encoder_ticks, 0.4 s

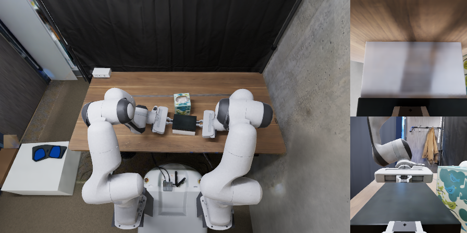R joints -8 38 -6 -128 84 96 -121, 469 -163 79, 13 98 -17, 99 -14 0, 0. L joints 8 43 -13 -118 -79 106 24, 486 20 77, -12 -98 -17, 99 -12 -1, 0. Camera -148 -31 1191, 52 2 -86, 1 -100 -2
1962,2478,1983,591,3008,3135,672,0,2144,2540,1897,702,1155,3253,2320,0

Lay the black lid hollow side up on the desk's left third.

1983,2441,2001,570,3022,3151,693,0,2126,2510,1875,682,1123,3278,2312,0
